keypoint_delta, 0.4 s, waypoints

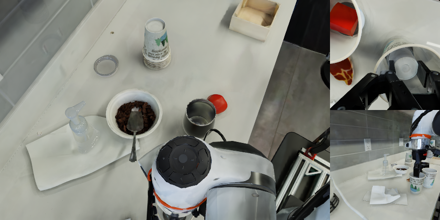R 25 701 115, 0 100 0, -18 0 -98, 37. Camera 789, 0 88 47, 100 0 0

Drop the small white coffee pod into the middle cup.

R501498500496500486501500514
